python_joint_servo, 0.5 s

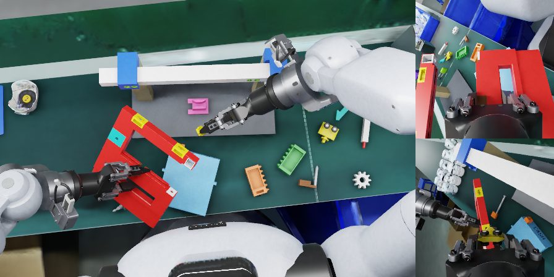R joints -91 -66 38 120 146 -27 -45, 308 -28 301, -14 72 -68, 39 -59 -71, 46. L joints 144 -10 -80 -131 14 -31 28, 235 136 158, 9 -74 -67, -55 52 -65, 44. Camera 120 -3 1273, 17 -2 -99, -11 -99 0
right.servo_j([-1.587, -1.156, 0.662, 2.099, 2.553, -0.467, -0.778])
right.gripper.move(0.046)
left.servo_j([2.506, -0.174, -1.392, -2.282, 0.246, -0.537, 0.487])
left.gripper.move(0.044)

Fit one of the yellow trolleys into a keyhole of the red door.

right.servo_j([-1.579, -1.193, 0.636, 2.101, 2.558, -0.447, -0.811])
right.gripper.move(0.000)
left.servo_j([2.469, 0.089, -1.404, -2.292, 0.374, -0.582, 0.430])
left.gripper.move(0.000)
